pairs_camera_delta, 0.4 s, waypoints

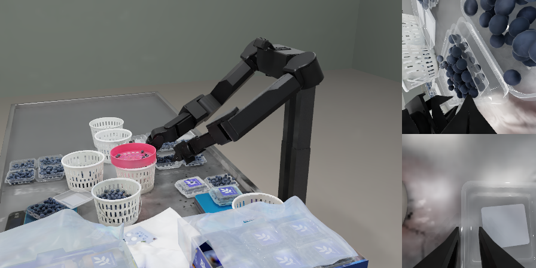R -276 153 2018, -48 84 26, -25 -41 88, 25. L -127 120 2042, -67 42 61, 51 86 -3, 0. Camera 858, 0 -94 -34

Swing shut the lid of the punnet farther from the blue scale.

R: position x=-6 y=+4 z=-1 rotation rx=-0.1 ry=-0.1 rz=+0.2 grip=+1 | L: position x=+0 y=+15 z=-5 rotation rx=+0.1 ry=-0.6 rz=-0.1 grip=+1
